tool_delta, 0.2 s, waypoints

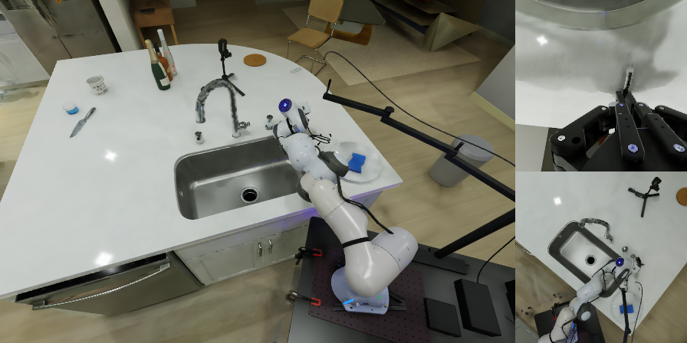R 264 963 1114, 40 74 54, -80 0 59, 7. Camera 978, 0 80 60, 100 0 0

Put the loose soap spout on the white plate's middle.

R498500488500501500493
